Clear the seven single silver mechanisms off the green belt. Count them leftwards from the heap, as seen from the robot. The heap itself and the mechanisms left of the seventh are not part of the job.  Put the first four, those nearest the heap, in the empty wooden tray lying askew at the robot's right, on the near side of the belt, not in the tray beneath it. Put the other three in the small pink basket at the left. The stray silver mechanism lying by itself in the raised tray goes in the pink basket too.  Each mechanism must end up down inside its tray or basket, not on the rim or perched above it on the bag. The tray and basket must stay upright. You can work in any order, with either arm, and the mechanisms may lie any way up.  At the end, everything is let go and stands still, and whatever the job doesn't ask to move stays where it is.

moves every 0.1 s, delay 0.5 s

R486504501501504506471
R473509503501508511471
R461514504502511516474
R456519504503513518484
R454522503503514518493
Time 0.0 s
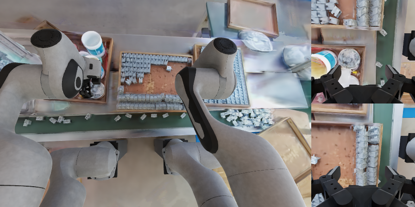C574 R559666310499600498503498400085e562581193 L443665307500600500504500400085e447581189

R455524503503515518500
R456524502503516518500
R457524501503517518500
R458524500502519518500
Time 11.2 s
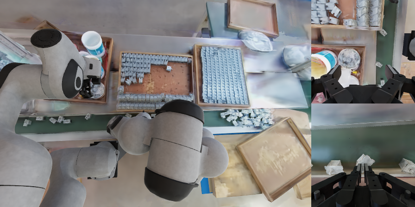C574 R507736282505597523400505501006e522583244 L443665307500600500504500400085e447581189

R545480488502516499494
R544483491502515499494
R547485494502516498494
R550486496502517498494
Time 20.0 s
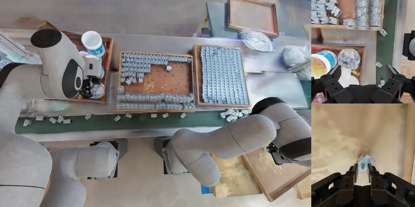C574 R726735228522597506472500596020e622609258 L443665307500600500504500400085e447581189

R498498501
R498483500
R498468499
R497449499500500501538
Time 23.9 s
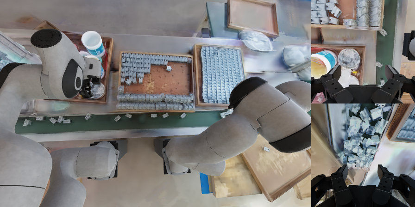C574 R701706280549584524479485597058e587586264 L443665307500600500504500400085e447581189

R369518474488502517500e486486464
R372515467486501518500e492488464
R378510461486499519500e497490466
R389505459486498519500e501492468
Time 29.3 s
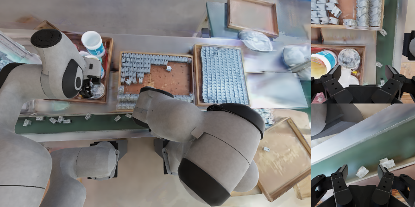C574 R535721274516598510408511536058e544575242 L443665307500600500504500400085e447581189

R487513505504490501500
R491510501503493501500
R494510501502494502500
R495510502502495502500
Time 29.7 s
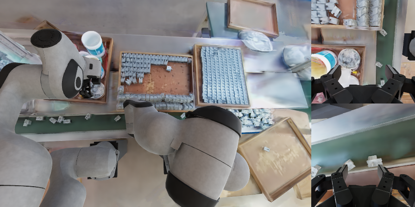C574 R529724279516596522403511520058e535577239 L443665307500600500504500400085e447581189

R495511501503494503500
R495512499503494502500e486507451
R496511495501495502500e482513432
R498509493500496501500e483513440
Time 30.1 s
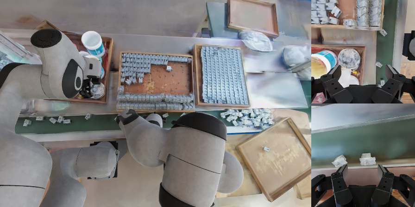C574 R525727282514595529401512511058e530578235 L443665307500600500504500400085e447581189

R498506496e486511451
R498505498
R501505498
R504506497
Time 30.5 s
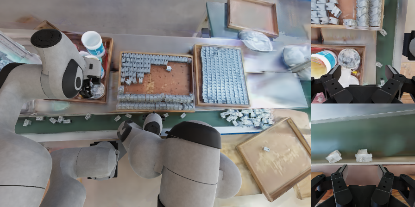C574 R524728284511594533401510505058e528579229 L443665307500600500504500400085e447581189

R504507496497502501500
R503507494496502501500
R502506494e498501501
R502504495
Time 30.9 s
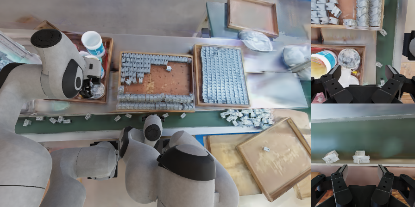C574 R522728283509593536400509502058e526581217 L443665307500600500504500400085e447581189

R502503495
R501502497
R500501498
hold
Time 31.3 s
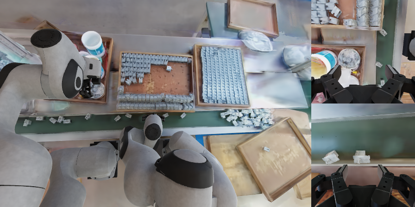C574 R523729284509593535400509503058e525582215 L443665307500600500504500400085e447581189

hold
hold
hold
hold
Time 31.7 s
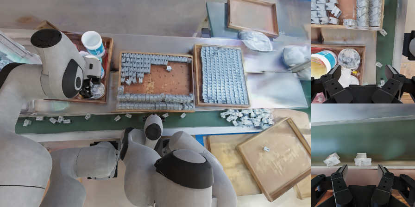C574 R523730283509594534400509503058e525582215 L443665307500600500504500400085e447581189

R498499500
R498499500
R499507502497496507500e490519453
R499514504494493513500e482529440
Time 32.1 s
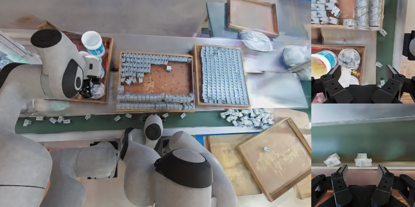C574 R524730283510594534400509503058e524582214 L443665307500600500504500400085e447581189

R499511508496493512500e482527446
R497508518503493508500
R497507520505495503500
R497508517505496502500e472528476
R498508516505497501500e474525485
R498509515504498501500
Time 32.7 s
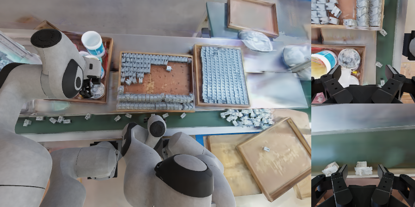C574 R524734279503597525400502502058e523584211 L443665307500600500504500400085e447581189

R498509513503499500500
R498509512503499500500
R498508512504498500500
R499508511504498500500e482518496
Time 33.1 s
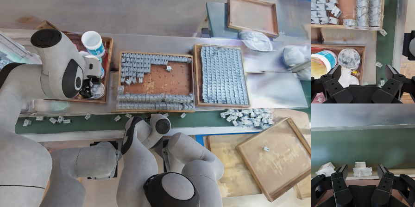C574 R524737282497597525400498498058e517590202 L443665307500600500504500400085e447581189

R499505511504498500500e485514497
R499503510503498500500
R498501509503499501500
R498501507503499501500
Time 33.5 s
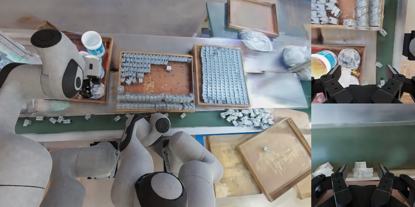C574 R524740283497597525400498498058e513594202 L443665307500600500504500400085e447581189

R497501506503499501460
R497501506503498501460
R498500506502498500460
R499500505502499500460
